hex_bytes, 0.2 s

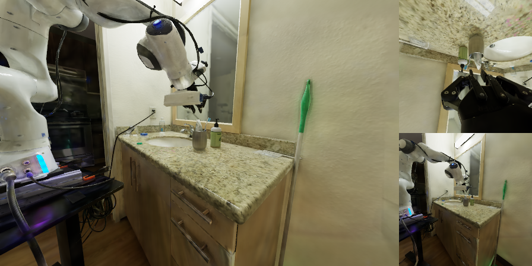R -12 -19 619, 29 58 76, -95 5 32, 30. Camera 202, 0 14 99, 100 -3 0

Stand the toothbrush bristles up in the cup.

7FF802805800800800A53
